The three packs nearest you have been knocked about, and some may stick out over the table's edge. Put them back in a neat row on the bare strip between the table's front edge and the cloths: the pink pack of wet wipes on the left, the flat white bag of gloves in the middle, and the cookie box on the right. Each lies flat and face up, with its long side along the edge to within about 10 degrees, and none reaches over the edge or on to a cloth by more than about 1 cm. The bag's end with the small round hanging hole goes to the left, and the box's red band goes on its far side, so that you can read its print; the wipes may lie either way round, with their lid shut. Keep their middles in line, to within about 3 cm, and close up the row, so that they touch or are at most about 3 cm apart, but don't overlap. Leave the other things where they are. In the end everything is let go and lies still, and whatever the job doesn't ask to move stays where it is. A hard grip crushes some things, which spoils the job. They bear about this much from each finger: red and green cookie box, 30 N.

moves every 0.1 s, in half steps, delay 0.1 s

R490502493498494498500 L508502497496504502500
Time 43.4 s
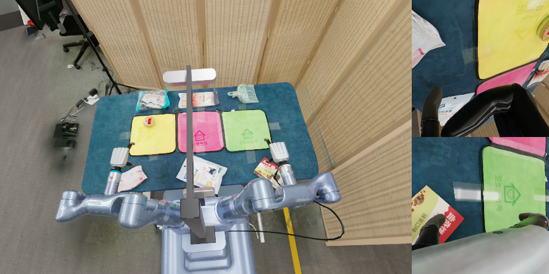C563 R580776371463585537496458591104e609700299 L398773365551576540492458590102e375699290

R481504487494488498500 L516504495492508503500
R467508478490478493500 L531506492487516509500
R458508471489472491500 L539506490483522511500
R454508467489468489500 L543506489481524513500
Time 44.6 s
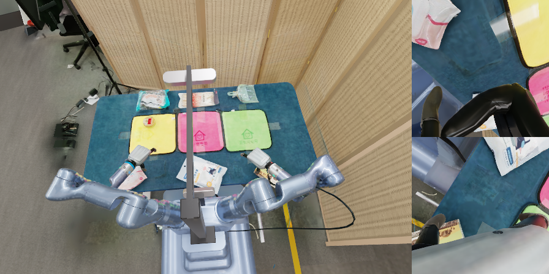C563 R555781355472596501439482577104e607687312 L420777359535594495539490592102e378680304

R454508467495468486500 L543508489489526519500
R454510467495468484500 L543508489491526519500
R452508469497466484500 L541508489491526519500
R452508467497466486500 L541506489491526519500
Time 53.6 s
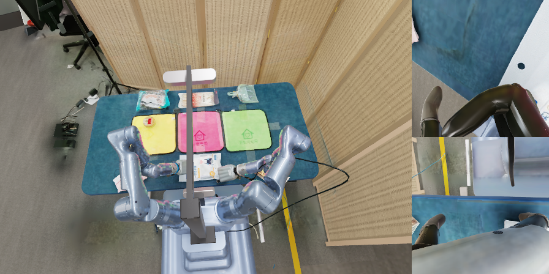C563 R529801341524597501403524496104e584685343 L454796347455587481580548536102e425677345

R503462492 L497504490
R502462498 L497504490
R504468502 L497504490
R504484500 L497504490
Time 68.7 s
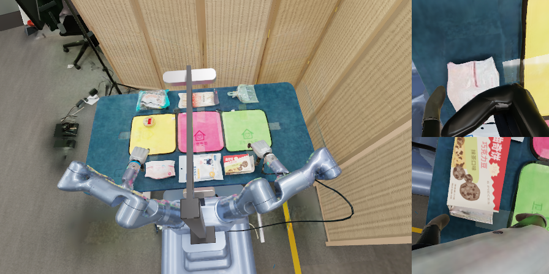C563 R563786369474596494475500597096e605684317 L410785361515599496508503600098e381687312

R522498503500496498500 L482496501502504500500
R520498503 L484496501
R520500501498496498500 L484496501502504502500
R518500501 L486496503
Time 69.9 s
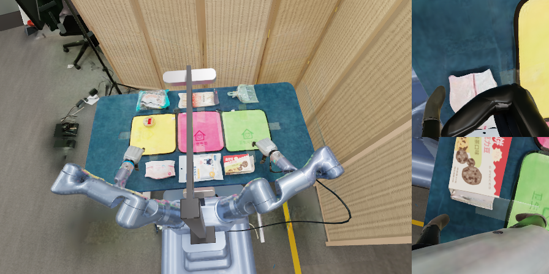C563 R569784370475597493471500596096e604680316 L403784361515599498512501599098e379683309

hold
hold
hold
hold
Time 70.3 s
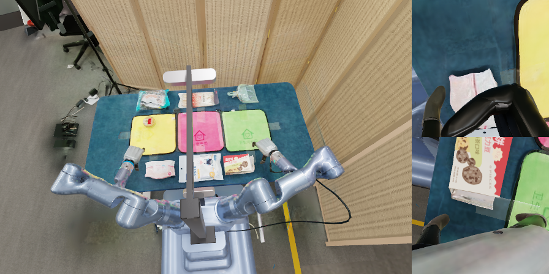C563 R570785370475597492471500596096e604680316 L404784361515599497512501599098e379683309

hold
hold
hold
hold
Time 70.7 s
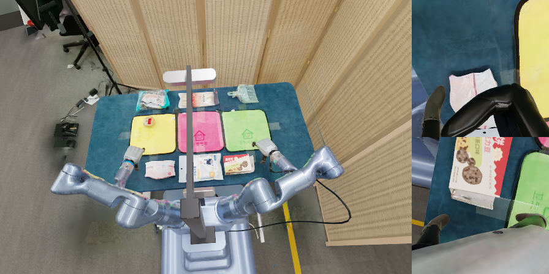C563 R570785370475597492471500596096e604680316 L404784361515599497512501599098e379683308

hold
hold
hold
hold
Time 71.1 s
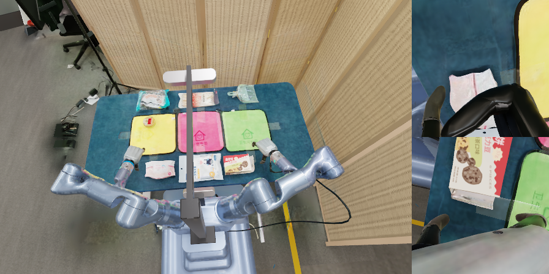C563 R570785370475597492471500596096e604680316 L404784361515599497512501599098e379683308

done
